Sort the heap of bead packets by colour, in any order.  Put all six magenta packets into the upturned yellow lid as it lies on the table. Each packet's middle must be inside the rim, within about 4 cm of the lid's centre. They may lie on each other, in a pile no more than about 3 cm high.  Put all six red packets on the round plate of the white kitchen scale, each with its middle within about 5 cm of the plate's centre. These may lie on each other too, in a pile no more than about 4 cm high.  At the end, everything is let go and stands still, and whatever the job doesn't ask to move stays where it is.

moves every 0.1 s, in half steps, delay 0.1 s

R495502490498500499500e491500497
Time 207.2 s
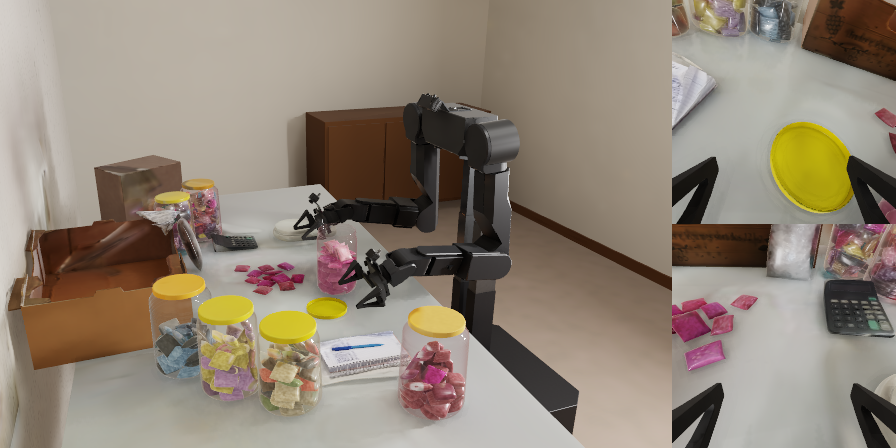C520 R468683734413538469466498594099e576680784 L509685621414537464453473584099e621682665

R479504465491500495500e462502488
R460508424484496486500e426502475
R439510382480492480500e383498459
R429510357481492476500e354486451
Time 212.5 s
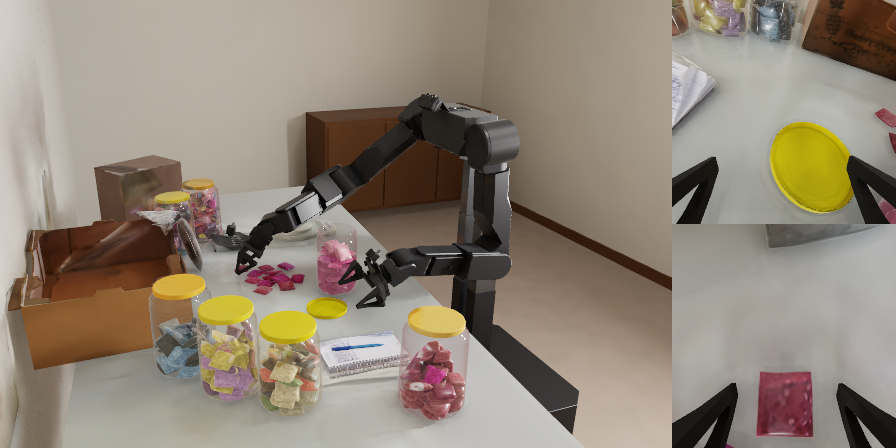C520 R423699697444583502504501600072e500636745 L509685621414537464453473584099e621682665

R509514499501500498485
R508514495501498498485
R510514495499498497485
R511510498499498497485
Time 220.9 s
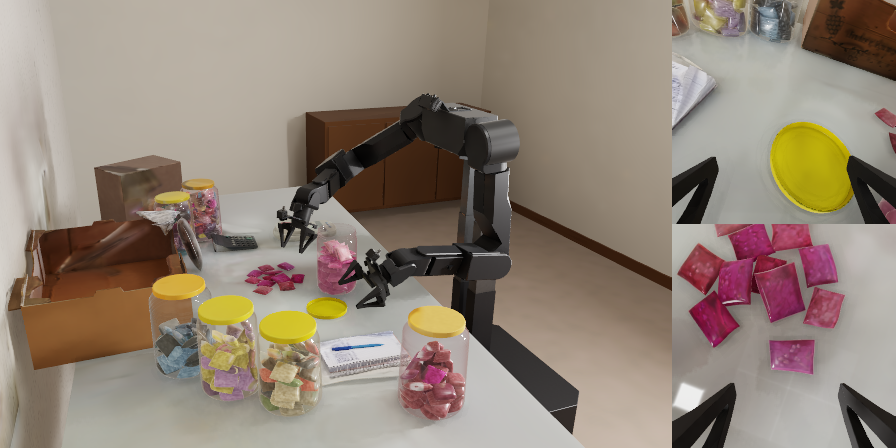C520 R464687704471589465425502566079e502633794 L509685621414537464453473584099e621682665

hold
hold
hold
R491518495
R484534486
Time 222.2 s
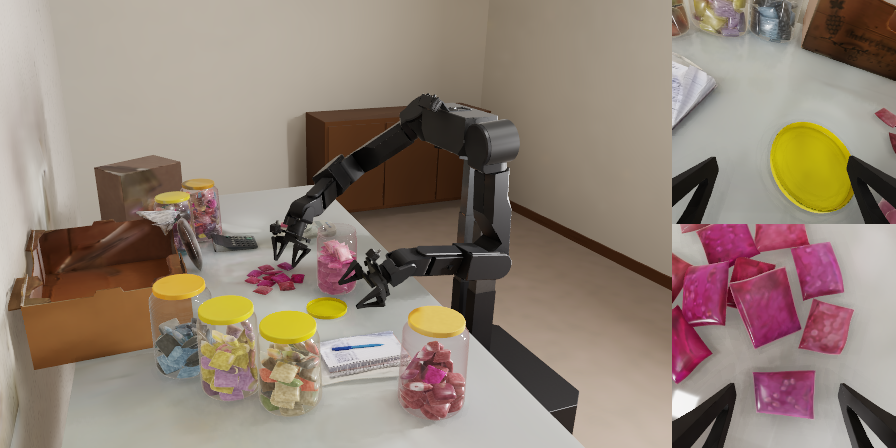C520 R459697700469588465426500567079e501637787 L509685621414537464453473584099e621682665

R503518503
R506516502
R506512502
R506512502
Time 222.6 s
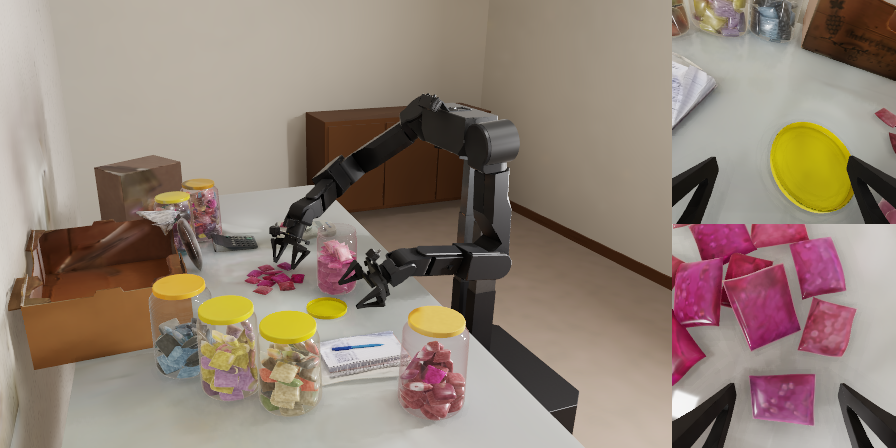C520 R459698700469588465426500567079e501637786 L509685621414537464453473584099e621682665

R505514504
R507516505
R506514502
R504510501
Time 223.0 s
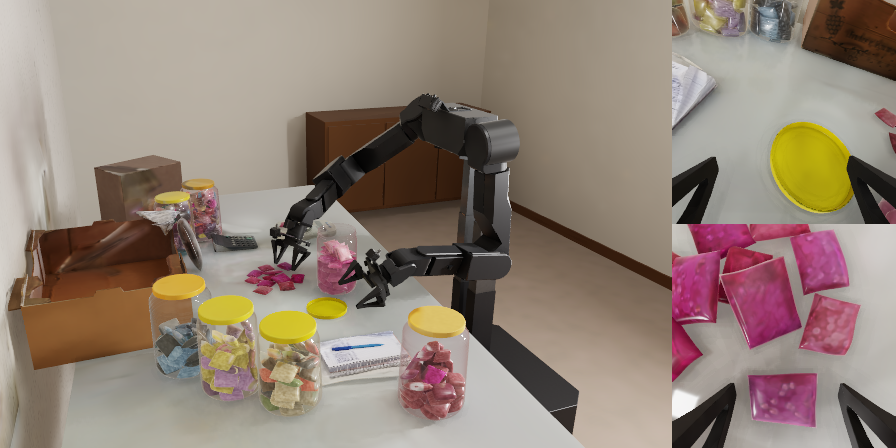C520 R459700700469589465426500567079e502637786 L509685621414537464453473584099e621682665

R504508501503500499492
R504508501503500499492
R504508499501500498485
R505508498501498498485
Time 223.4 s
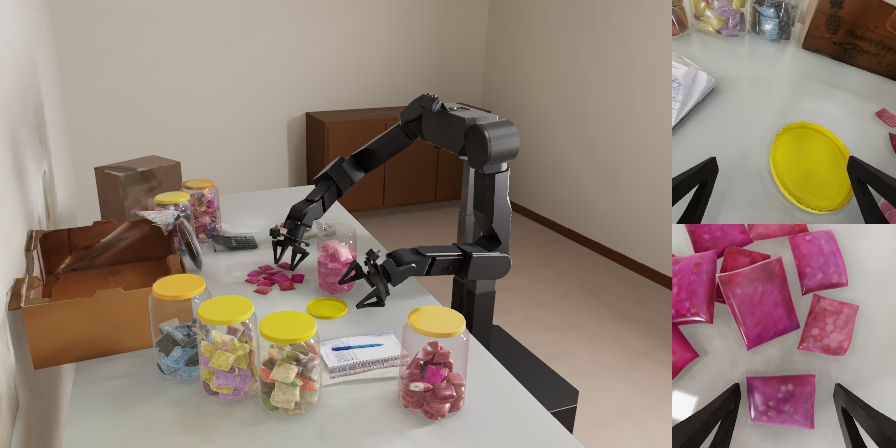C520 R459700700468588466426500567068e502638786 L509685621414537464453473584099e621682665

R506506500501498498485
R506508500501500498485
R506508500501500498485
R506508502501500498485
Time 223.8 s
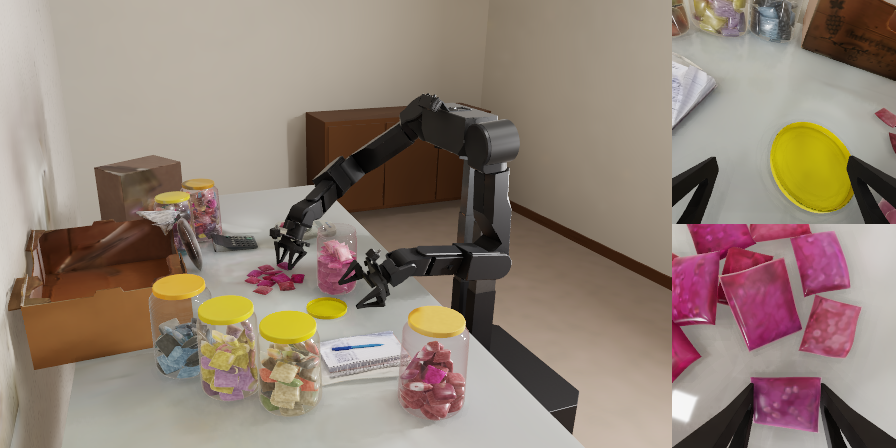C520 R459700700469588465426500567044e502638786 L509685621414537464453473584099e621682665

R503506503501500498485
R503506503501500498485
R503506503503500499492
R503506503503500499492
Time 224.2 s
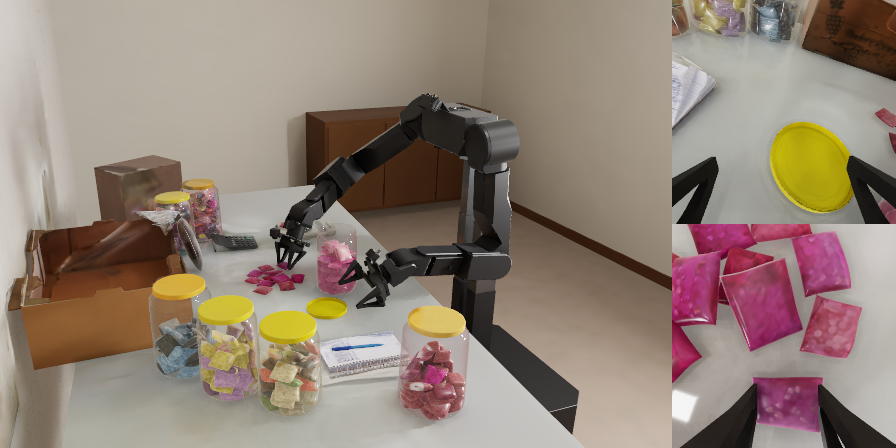C520 R459700700469588465426500567043e502638786 L509685621414537464453473584099e621682665

R504506501501500498492
R503506503
R503506503
R503506503
R503506503
R503506503
R503506503
R503506503
R503506503
R503506503
R503506503
R503506503
R503506503
R503470503
R503434503
R533404514493490506490
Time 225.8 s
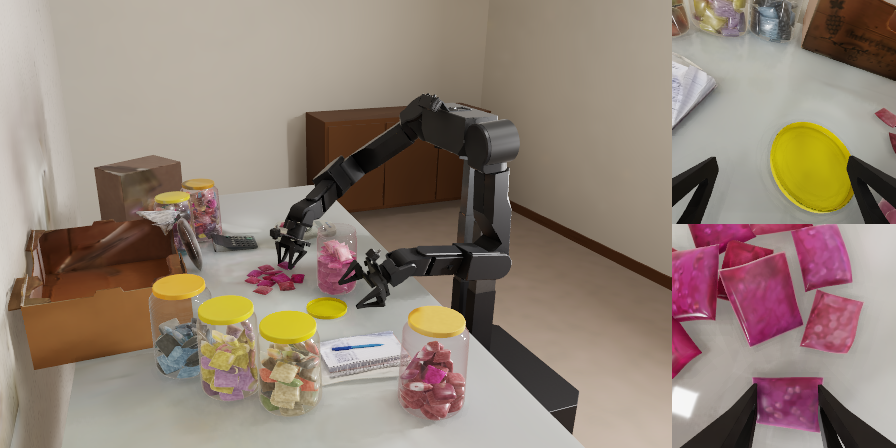C520 R462699700473591469426501567043e502636789 L509685621414537464453473584099e621682665

R555382529486482516490
R592410553480476518490
R620444557479470518490
R649480552483464511490
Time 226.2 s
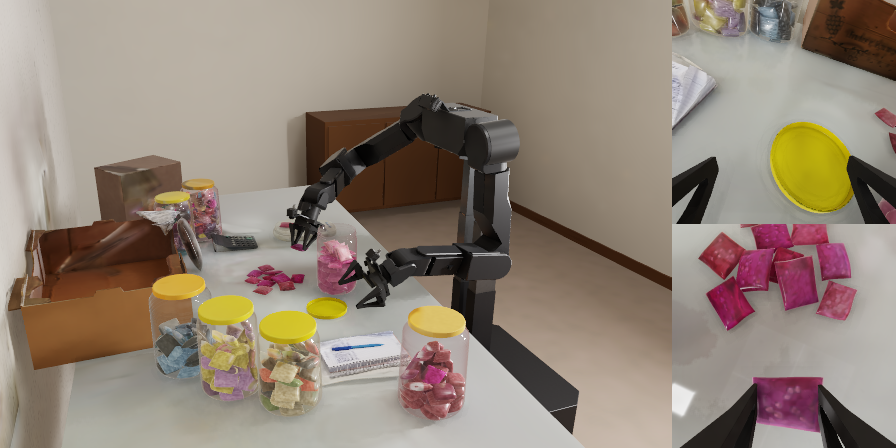C520 R481686709471584454416500554043e507633805 L509685621414537464453473584099e621682665

R649482542484462509490
R645476500489462507490
R641480470497460503490
R626476416501460498490
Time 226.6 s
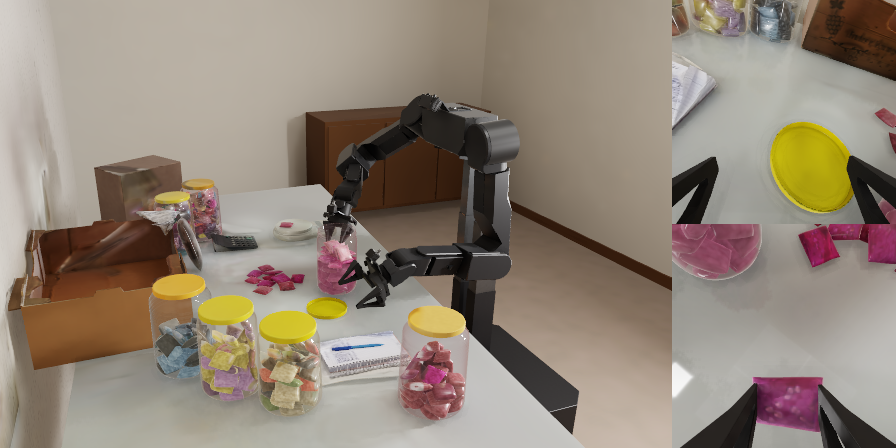C520 R509687710482583447405499531043e512637807 L509685621414537464453473584099e621682665

R610476385506462496490
R590474365504464499490
R559474373507470505490
R541492398507478505490
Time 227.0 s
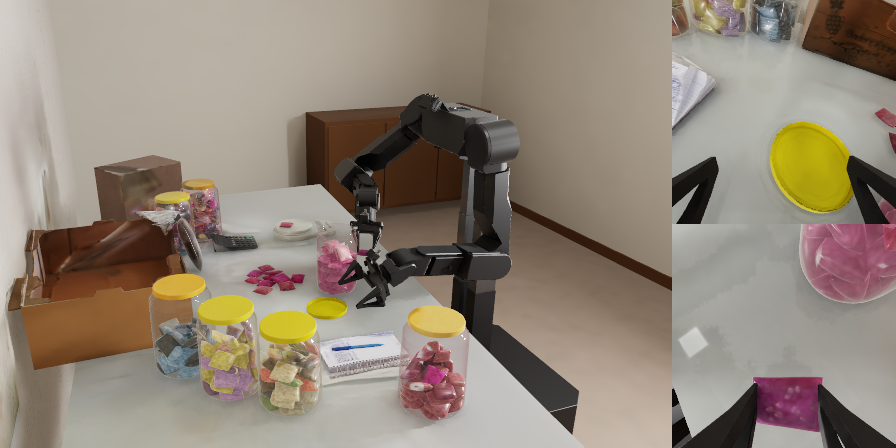C520 R530686688499588452400502507043e508645788 L509685621414537464453473584099e621682665

R526504416505484504490
R506522455504492506490
R491530473500496506490
R482532491
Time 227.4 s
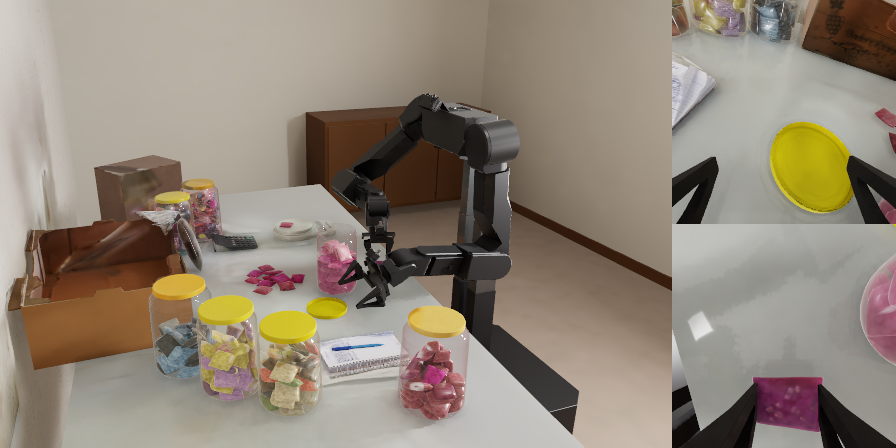C520 R534693679501589455400501500043e507648775 L509685621414537464453473584099e621682665

R482528496
R491520497
R494516498
R493508495
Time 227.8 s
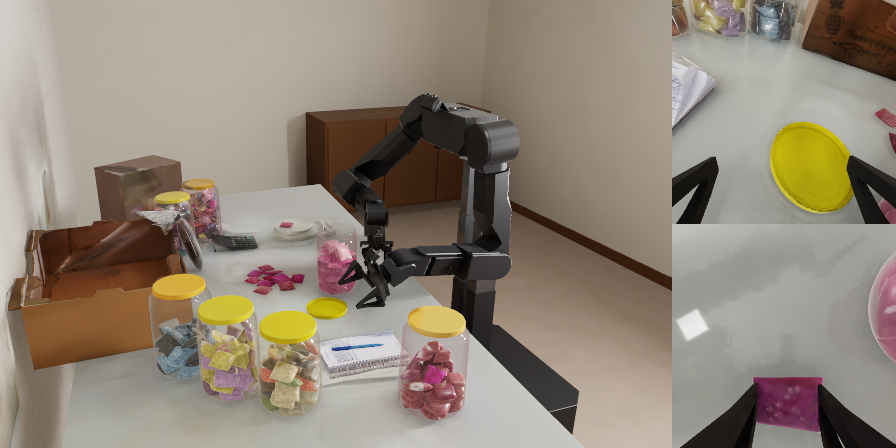C520 R533698680501589455400501500043e507649774 L509685621414537464453473584099e621682665

R491504495
R491502495
R494500493
R494496493
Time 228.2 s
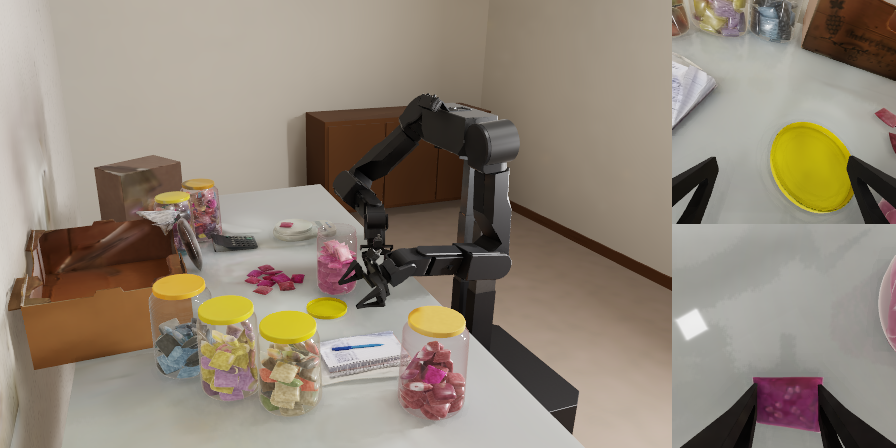C520 R533700679500589455400501500043e508650774 L509685621414537464453473584099e621682665

R493494495
R493494495
R492494497
R492494497
R492494497
R494494498
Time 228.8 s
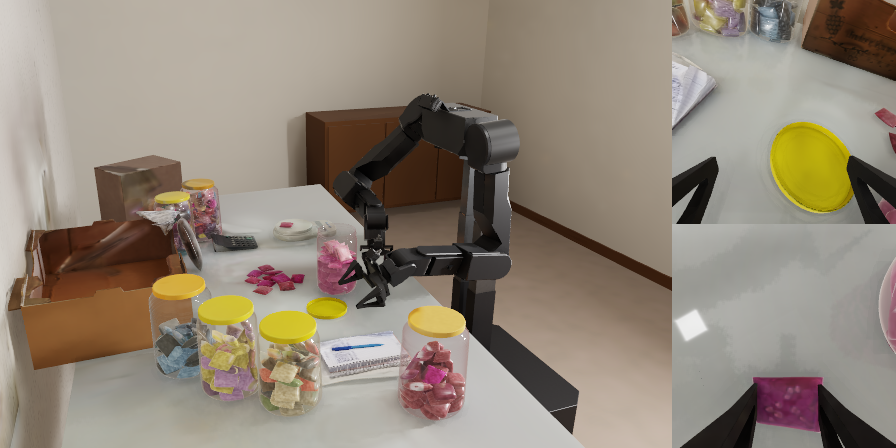C520 R533700679500589455400500500043e508650774 L509685621414537464453473584099e621682665

R494494498
R494494498
R494494498
R496496499
R497496501
R498496499
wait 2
R497500501500502500522
R499500502500502500522
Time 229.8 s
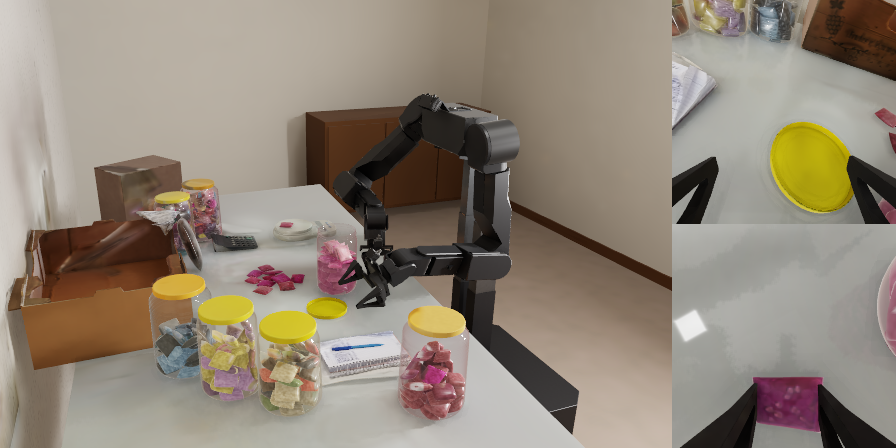C520 R532700679500589454400500500055e508650774 L509685621414537464453473584099e621682665

R500500500500500500517
hold
hold
hold
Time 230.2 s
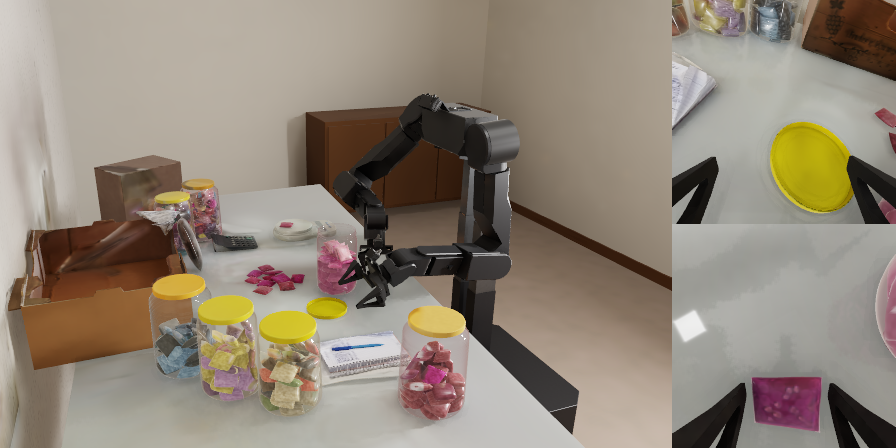C520 R532700679499589454400500501063e508650774 L509685621414537464453473584099e623682666

hold
R500472500 L527500520500508494467
R500446500 L553498541498516487467
R473418520492502499510 L593492561497526480480
R444410548487504500510 L610488577494532475500e620468480
